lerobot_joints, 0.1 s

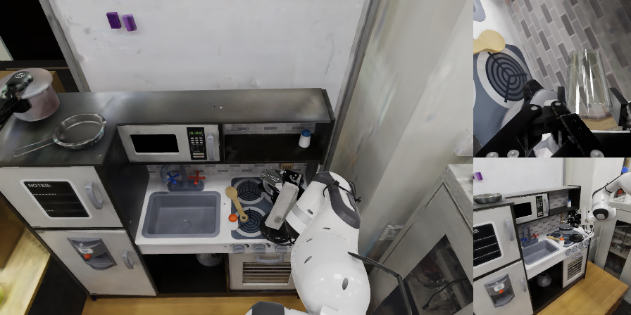R joints -36 40 16 -93 105 142 -14, 798 -214 127, 90 33 -29, 42 -44 79, 47. Camera 148 -32 940, 68 -6 -73, -10 -100 -1
{"j1.pos": -36.2, "j2.pos": 40.3, "j3.pos": 16.5, "j4.pos": -92.8, "j5.pos": 105.1, "j6.pos": 142.0, "j7.pos": -14.1, "grip.pos": 53}

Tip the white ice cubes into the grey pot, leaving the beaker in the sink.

{"j1.pos": -32.3, "j2.pos": 31.1, "j3.pos": 15.8, "j4.pos": -102.7, "j5.pos": 100.4, "j6.pos": 146.8, "j7.pos": -27.7, "grip.pos": 9}
